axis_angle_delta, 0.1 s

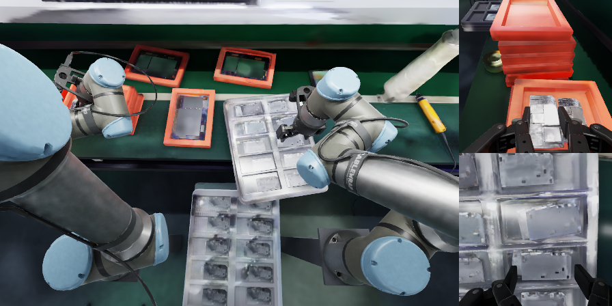R 373 -211 56, 4 4 -100, 14 -99 -3, 81. L 478 535 95, 15 73 -67, 99 -13 7, 43. Camera 64 5 751, 34 1 -94, 1 -100 0

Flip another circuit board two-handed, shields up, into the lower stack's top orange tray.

right position: 0.0 0.0 0.0; gripper: 8.0
left position: 0.1 0.3 -0.1; rotation: 0.97 0.25 -0.04 1.7; gripper: 3.2
